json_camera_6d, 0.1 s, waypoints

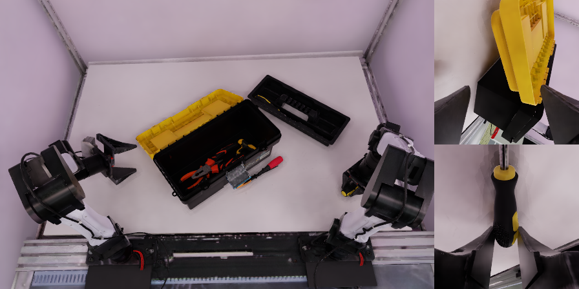R 410 137 983, 4 51 86, 57 69 -44, 30. L -271 43 1012, 68 -32 65, 13 -83 -54, 88. Camera 956, -4 -51 -86
{"right": {"position": [0.410, 0.137, 0.983], "rotation": [0.819, -0.510, 0.262, 0.572, 0.692, -0.440], "gripper": 0.030}, "left": {"position": [-0.271, 0.043, 1.012], "rotation": [-0.717, -0.457, 0.526, 0.131, -0.830, -0.542], "gripper": 0.088}}

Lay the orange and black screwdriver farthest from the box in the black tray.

{"right": {"position": [0.408, 0.109, 0.943], "rotation": [0.820, -0.507, 0.264, 0.571, 0.694, -0.439], "gripper": 0.000}, "left": {"position": [-0.272, 0.043, 1.012], "rotation": [-0.709, -0.467, 0.528, 0.142, -0.828, -0.543], "gripper": 0.088}}
